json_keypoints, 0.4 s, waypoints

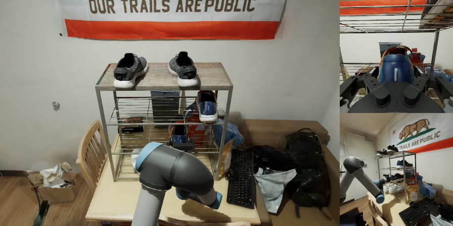R 686 -81 295, 100 3 1, 3 -100 0, 85. Camera -298 -15 1090, 84 -1 -54, -1 -100 0
{"arm": {"points": [566.0, -84.0, 293.7, 684.5, -28.1, 294.5, 687.5, -133.0, 294.5]}}

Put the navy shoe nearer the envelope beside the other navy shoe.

{"arm": {"points": [486.3, -86.0, 299.0, 604.8, -30.2, 299.9, 607.7, -135.2, 300.0]}}
